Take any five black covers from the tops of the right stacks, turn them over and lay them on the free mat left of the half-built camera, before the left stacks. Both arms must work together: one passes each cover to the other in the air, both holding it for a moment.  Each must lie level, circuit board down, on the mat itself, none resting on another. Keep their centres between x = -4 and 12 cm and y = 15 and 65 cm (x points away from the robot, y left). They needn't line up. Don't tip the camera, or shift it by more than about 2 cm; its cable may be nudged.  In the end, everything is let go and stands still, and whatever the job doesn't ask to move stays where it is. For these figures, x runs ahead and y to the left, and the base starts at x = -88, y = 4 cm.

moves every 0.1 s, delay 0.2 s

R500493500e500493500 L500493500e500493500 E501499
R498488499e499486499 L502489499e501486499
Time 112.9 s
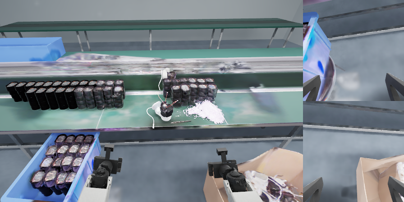C537 R587687360509563577599486500089e578654210 L443682364492560580599517498089e450654212 E500538

R498482498e499480499 L502483499e501480499
R499479499e499478499 L501480499e500478499
R499479499e499477499 L501479499e500477499
R499479499e499477499 L501479499e501477499
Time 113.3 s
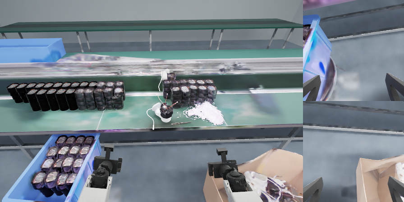C537 R590687368509563577599486500089e581655217 L445682372491560580599517498089e452655220 E500538

R499478499e499477499 L501479499e501477499
R498478499e499477499 L502480499e501477499
R498478499e499477499 L501479499e500477499
R499478499e499477499 L501479499e500477499
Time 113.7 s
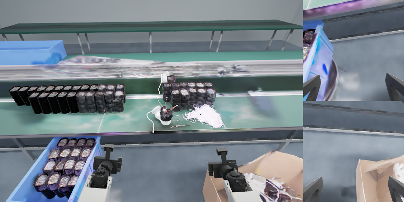C538 R584691358510563577599486499089e574659207 L439686362492560580599517498089e446658210 E500538

R499478499e499477499 L501479499e501477499
R498478499e499477499 L501479499e501477499
R498478499e499477499 L501479499e500477499
R499478499e499477499 L502479499e500477499
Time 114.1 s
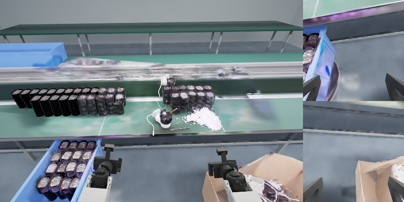C537 R583686363509563577599486500089e574653212 L439681367492560580599517498089e446653215 E500538

R499478499e499477499 L502479499e501477499
R499478499e499476499 L501479499e501476499
R499478499e499476499 L501479499e501476499
R499478499e499477499 L501479499e500477499
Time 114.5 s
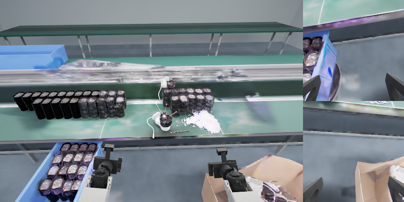C537 R585688360510563577599486499089e574656210 L440683365492560580599517497089e446656213 E500538

R499478499e500477500 L502479499e500477499
R500478499e500477500 L501479499e500477499
R500477500e500477500 L501479499e501477499
R500478500e499477500 L501479499e501477499
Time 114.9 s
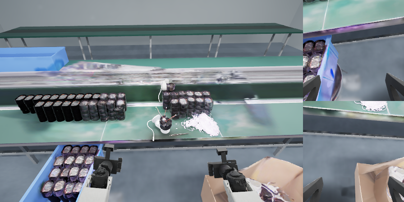C537 R588686359510563577599486498089e577654208 L443682365493560580599517497089e448654213 E500538

R499484500e499484500 L501486499e501484499
R499492499e500491499 L501493499e500491499
R500497499e500496499 L501499499e500496499
Re500498499 L502501498e501498499
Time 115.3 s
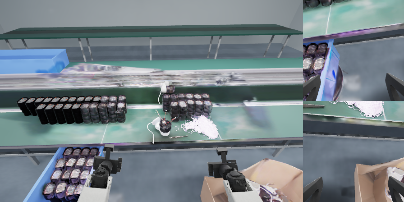C537 R589687360511563577599486498089e578655210 L445682367493560580599517497089e449655215 E500538

Re499498500 L501501498e501498499
L501502498
L501501499
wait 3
R499498500500499500500 L501498499500500499500
R498497501499498499500 L502497499500500498500
R495493502497495497500 L507493498499501493500
R493490503496492495500 L510490497499501489500
R489482506495488493500 L514484496499500485500
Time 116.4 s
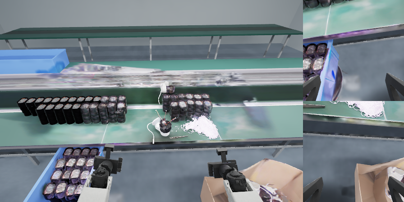C537 R589687360510564576599485500089e579655211 L446682367495560580599514496089e450655215 E500538

R489479508494485492500 L519482495498501481500
R487474510493482490500 L525479494497502477500
R488472511492480488500 L526477493497502475500
R487470511491479487500 L526474494498501474500
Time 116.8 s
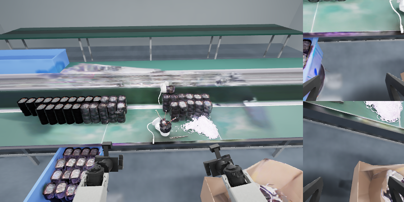C537 R580682361500572570595478523089e591653216 L453676365514562577599487493089e455655215 E500538

R487468512491478487500e481499533 L528473495498501473500
R477469511488476487500e478498539 L529472496498501472500e493498501
R462471507484471487500e501489549 L528471496498502473500e467498496
R466466509484470485500e521479559 L525471493497503472500e455497493
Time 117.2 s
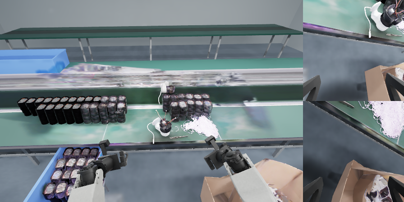C537 R578674365495578563583468546089e599649227 L463667362537556575587451494089e460655216 E500538

R475460515486471483500e533470567 L523470491496502470500e465497494
R482458517487472482500e536464569 L526470489496503468500e479497494
R485460517488472482500e531461569 L532469489496503466500e492498494
R482462515487472483500e523460568 L532469490496503467500
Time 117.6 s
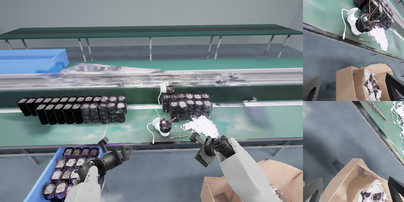C537 R564668366488587547562470572089e601646239 L470659361553545572570429493089e454655215 E500538

R479463513486471483500e516458568 L529471491497502469500
R481463514487472484500e511457566 L526476493497502474500e512499495
R481463514488473484500e507455564 L522481494497502478500e505499494
R485465514489476485500e506456558 L515484495498501482500
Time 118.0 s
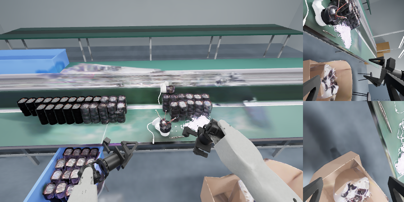C537 R558659369490594533536473589089e607637256 L483647357571521568532406495089e455655214 E500538

R488467513490478486500e504457553 L512487496498500485500
R491473512492483489500e504462543 L511491496498500488500e490498494
R494477511495487492500e505466534 L510493497498501490500e476497494
R499483509497493495500e507474522 L503498497499501496500
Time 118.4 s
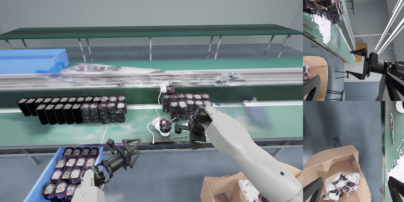C537 R551652371496598519509481598089e609626271 L489639355575504566508400497089e458655213 E500538

R503489506499498498500 L494500500
R504496502 L498500500e481497498
R503501499e505494501 L502499499e482497498
R501502499e504495501 L499501498
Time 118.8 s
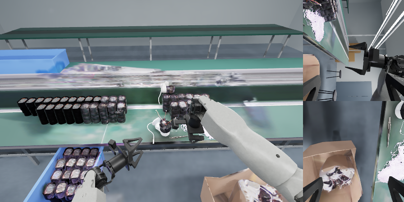C537 R550646374500599517499483599089e610618280 L491638355575500566501400498089e452655212 E500538

R503500500 L493500500
R501498501
R500497501 L502500499
hold
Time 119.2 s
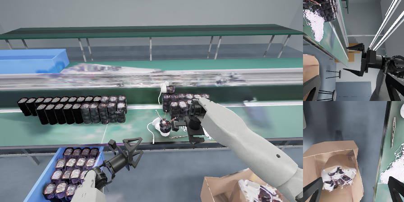C537 R550648373500599514498486599089e611618280 L490638355575500566501400498089e449655211 E500538

hold
hold
hold
hold
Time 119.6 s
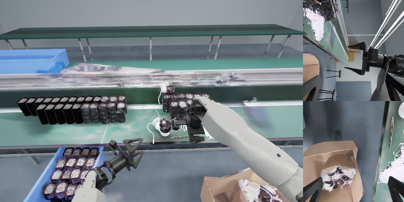C537 R550647373500599515499485599089e611617280 L491639354576500565501400498089e449655211 E500538

hold
B505500500
B510500500
B515500500
B519500500
L500498500 B520500500
L500498500 B521500500
L500498500 B521500500
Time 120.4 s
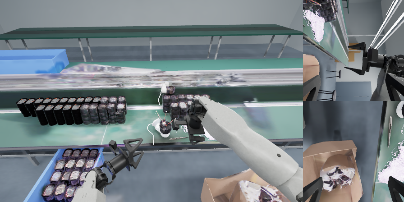C537 R550647374500599515499485599089e611617281 L491639355576500565501400498089e449655212 E500538

B521500500
B521500500
B520500500
B520500500
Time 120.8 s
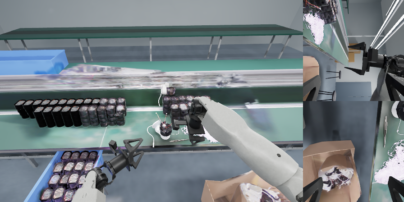C537 R546648376500599515500485599089e607618282 L487639357576500565501400498089e443655214 E500538

B520500500
B520500500
B520500500
B521500500
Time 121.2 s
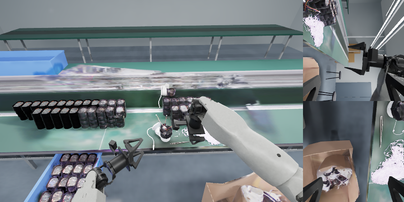C537 R547646377500599515497485599089e610616285 L488638356574500567501400499089e449654212 E500538

B521500500
B521500500
B521500500
B520500500
